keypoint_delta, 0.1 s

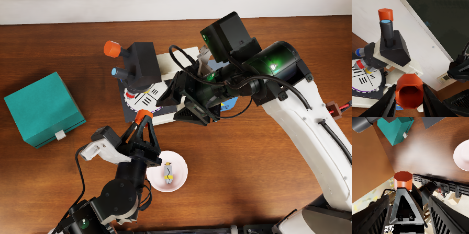R -6 542 233, -72 69 -7, 68 68 -29, 49. L -65 577 214, 15 6 99, 68 -73 -6, 32. Camera 888, 1 93 37, 100 -1 0

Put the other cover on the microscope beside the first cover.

R500500500500500501500500501 L506503499493502501500490500
